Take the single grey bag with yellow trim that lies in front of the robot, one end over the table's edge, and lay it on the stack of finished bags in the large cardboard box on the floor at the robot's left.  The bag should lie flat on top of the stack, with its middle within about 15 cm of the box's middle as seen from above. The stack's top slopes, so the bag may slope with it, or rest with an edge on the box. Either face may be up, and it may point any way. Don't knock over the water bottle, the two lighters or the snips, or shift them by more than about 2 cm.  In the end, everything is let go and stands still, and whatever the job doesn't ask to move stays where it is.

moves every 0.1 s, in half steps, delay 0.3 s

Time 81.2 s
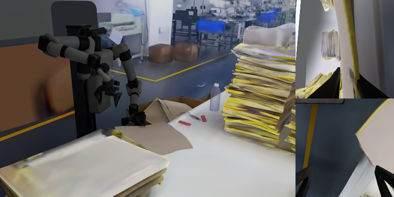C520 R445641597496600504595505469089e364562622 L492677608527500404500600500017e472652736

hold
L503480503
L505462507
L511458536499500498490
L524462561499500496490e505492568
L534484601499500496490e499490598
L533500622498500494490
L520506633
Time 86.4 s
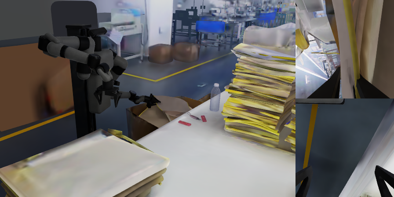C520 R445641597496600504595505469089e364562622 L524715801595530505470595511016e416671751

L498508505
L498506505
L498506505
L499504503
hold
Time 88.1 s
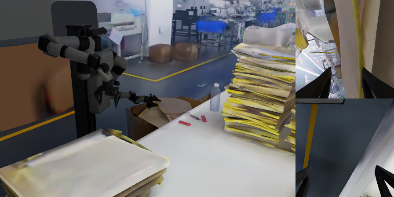C520 R445641597496600504595505469089e364562622 L522715802595530506469594512042e415670751

L442426491498500501515e467492450
L467420491499502498506e493498450
L485428488
L502444489
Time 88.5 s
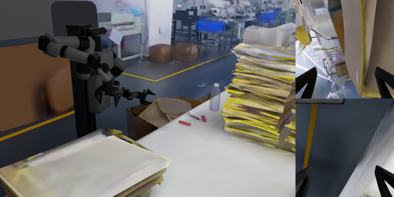C520 R445641597496600504595505469089e364562622 L508704802595531507468594512086e404668745

L505454490
L502478493e514504485
L504488492e516504486
L506494494
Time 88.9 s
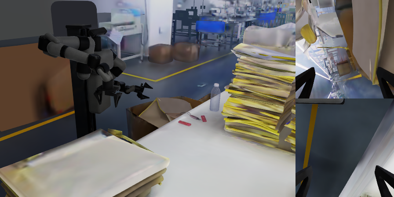C520 R445641597496600504595505469089e364562622 L504692802595531507468594511089e403668739

L504496494
L502500493
L502498495
L501498497
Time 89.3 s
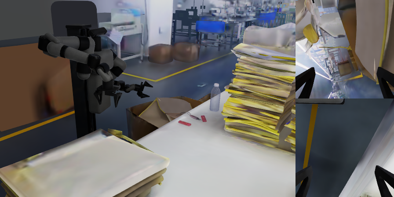C520 R445641597496600504595505469089e364562622 L504690801595530506470595511089e404668738

hold
hold
hold
hold
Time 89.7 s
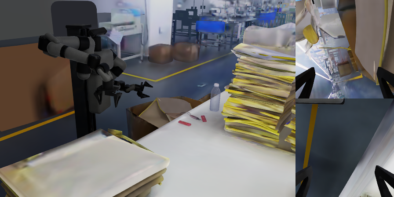C520 R445641597496600504595505469089e364562622 L505690801595530506470595511089e404668738

hold
hold
hold
hold
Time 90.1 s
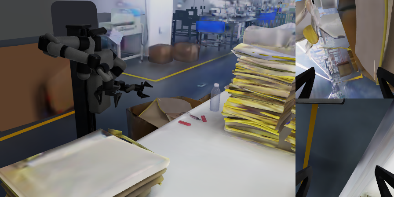C520 R445641597496600504595505469089e364562622 L505690801595530505470595511089e404668738

hold
hold
hold
hold
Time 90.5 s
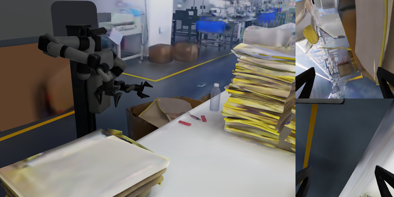C520 R445641597496600504595505469089e364562622 L505690801595530505470595511089e404668738

hold
hold
hold
hold
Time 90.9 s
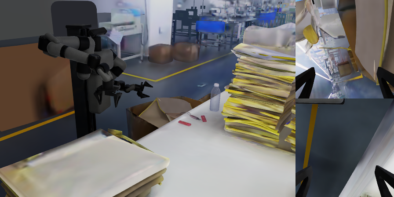C520 R445641597496600504595505469089e364562622 L505690801595530505470595511089e404668738

done
